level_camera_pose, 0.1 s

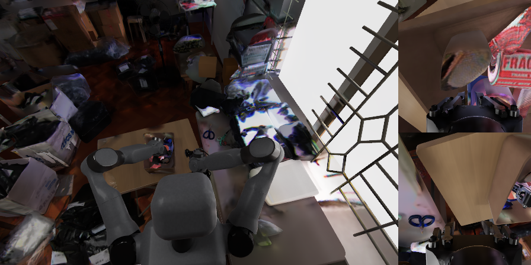R -73 1034 686, -17 65 74, -98 -14 -10, 51. L -245 1166 736, 10 90 42, -97 0 23, 17. Camera 1223, -2 78 63, 100 2 0
R482759422483565574402486490051 L439792434510590542403500523017

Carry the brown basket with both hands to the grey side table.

R476760421483565574402486490050 L439791434510590542403500523018
